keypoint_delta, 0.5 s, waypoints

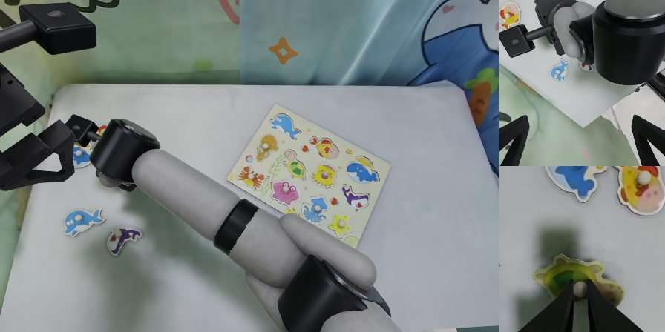R -211 564 220, -38 91 15, 38 0 93, 11. L -203 291 137, 3 100 -1, 75 -3 -66, 89. Camera 607, 6 93 38, 100 -6 0

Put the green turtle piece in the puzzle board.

R697475549526509467496508449
